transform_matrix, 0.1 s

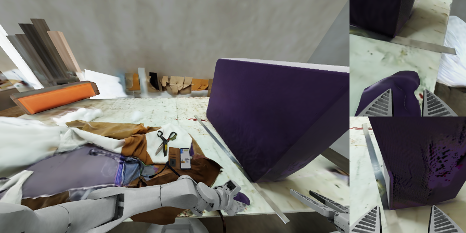R 223 -536 198, 78 -6 -62, -8 -100 0, 71. L 245 -323 46, 16 -75 -64, -91 -36 19, 43. Base. Camera 57 24 711, 83 0 -55, 0 -100 0
right matrix: 0.615 -0.077 0.784 0.223 -0.052 -0.997 -0.058 -0.536 0.787 -0.005 -0.618 0.198; gripper: 0.071
left matrix: 0.379 -0.911 0.160 0.245 -0.556 -0.362 -0.748 -0.323 0.739 0.195 -0.645 0.046; gripper: 0.043
base: 0.000 0.000 0.000

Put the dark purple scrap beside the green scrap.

right matrix: 0.616 -0.076 0.784 0.223 -0.051 -0.997 -0.057 -0.536 0.786 -0.005 -0.618 0.198
left matrix: 0.379 -0.911 0.160 0.245 -0.557 -0.363 -0.748 -0.323 0.739 0.195 -0.645 0.047; gripper: 0.045
base: 0.000 0.000 -0.001
